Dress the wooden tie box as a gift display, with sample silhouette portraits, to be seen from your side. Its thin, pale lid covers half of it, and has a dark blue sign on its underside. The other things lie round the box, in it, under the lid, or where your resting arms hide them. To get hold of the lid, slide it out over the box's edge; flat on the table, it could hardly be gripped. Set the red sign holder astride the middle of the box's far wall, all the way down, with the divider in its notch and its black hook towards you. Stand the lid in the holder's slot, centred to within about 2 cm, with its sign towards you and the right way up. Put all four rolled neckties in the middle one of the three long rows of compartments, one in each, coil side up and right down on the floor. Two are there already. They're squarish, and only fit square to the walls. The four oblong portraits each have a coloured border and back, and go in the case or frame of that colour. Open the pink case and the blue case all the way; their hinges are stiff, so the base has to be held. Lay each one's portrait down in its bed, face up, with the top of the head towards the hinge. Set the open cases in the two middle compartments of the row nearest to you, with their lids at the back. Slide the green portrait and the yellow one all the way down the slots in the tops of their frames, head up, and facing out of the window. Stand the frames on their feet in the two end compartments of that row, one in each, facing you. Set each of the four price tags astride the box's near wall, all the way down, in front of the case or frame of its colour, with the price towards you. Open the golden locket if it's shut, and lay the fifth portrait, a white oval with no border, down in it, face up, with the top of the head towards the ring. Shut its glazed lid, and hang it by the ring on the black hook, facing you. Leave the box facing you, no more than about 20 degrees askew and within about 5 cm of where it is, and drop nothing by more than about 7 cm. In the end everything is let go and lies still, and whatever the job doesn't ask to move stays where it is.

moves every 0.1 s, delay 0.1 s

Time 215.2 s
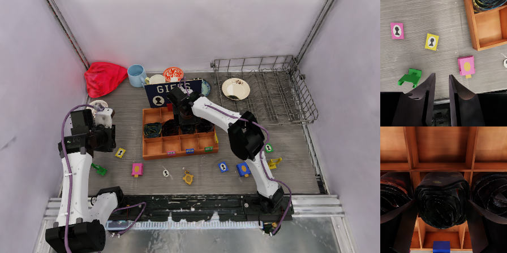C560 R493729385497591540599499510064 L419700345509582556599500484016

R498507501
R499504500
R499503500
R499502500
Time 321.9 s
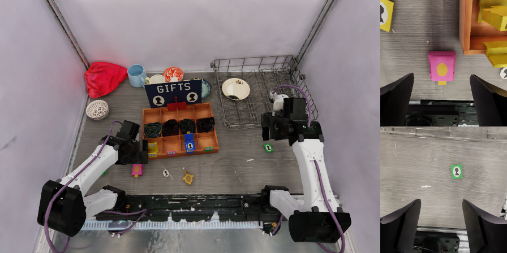C560 R577694352499582558599493511058 L436731337498596529600501503078

R493515490498493506500
R492516491497492505500
R492516491497492505500
R493516491497493506500
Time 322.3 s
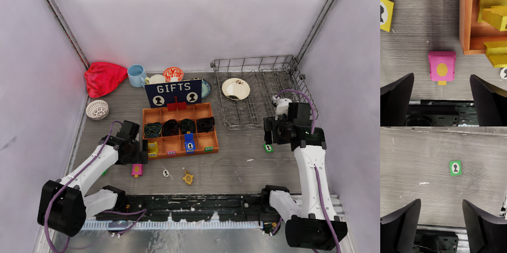C560 R578695349498581559599494512058 L436731337498596529600501503078

R492515493497494506500
R490514496497494506500
R488514498496493505500
R488514499496493505500
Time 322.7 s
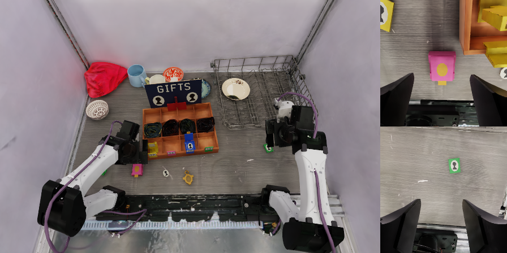C560 R580695347498581559599494512058 L436731337498596529600501503078

R488514499496494505500
R489514499496494506500
R490512500497495505500
R492507502498496504500
